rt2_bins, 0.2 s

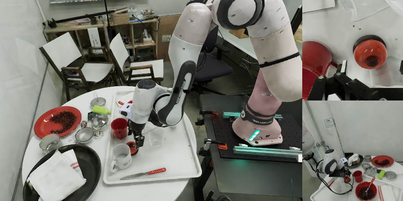R 573 91 68, 23 12 -97, -50 86 -1, 83. Camera 444 570 778, 6 -74 -67, -100 -8 0

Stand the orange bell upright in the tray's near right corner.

0 128 128 127 128 128 128 0
